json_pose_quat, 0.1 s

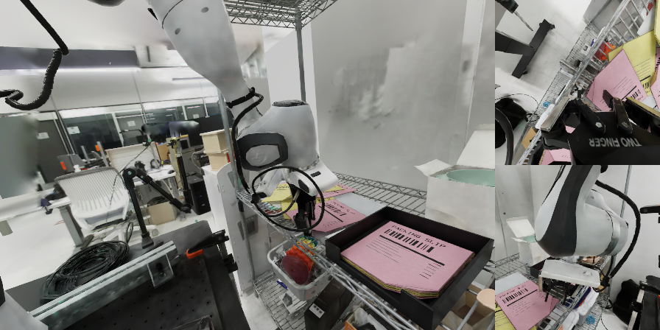R 592 95 34, 19 16 -97, 75 61 25, 56. Camera 308 -266 342, 32 92 -23, 92 -36 -16
{"arm": {"position": [0.592, 0.095, 0.034], "rotation": [0.054, 0.428, 0.895, 0.113], "gripper": 0.056}}

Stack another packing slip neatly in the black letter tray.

{"arm": {"position": [0.600, 0.096, 0.028], "rotation": [0.059, 0.429, 0.894, 0.115]}}
